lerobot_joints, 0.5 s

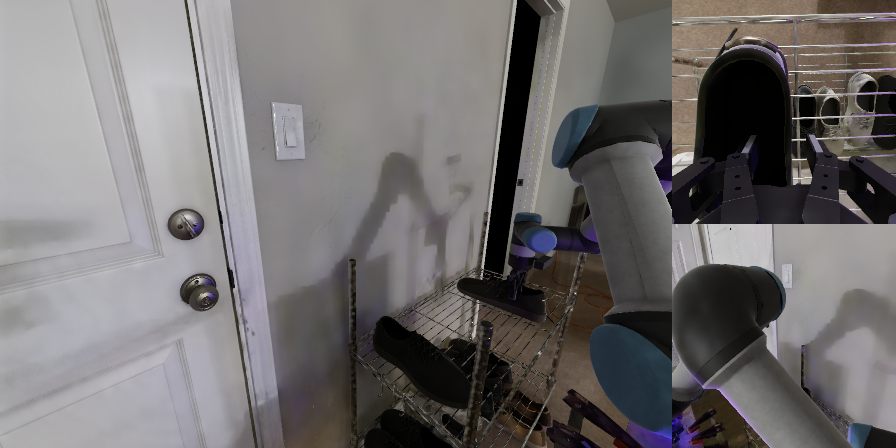R joints -237 -45 92 -136 -89 -238, 474 -476 -59, 0 3 -100, -2 100 3, 42. Camera 154 553 466, 79 -55 -26, -58 -81 -4
{"j1.pos": -236.9, "j2.pos": -44.9, "j3.pos": 92.5, "j4.pos": -135.8, "j5.pos": -89.0, "j6.pos": -237.9, "grip.pos": 49}

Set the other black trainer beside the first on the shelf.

{"j1.pos": -236.9, "j2.pos": -43.9, "j3.pos": 92.8, "j4.pos": -137.2, "j5.pos": -89.0, "j6.pos": -238.4, "grip.pos": 2}
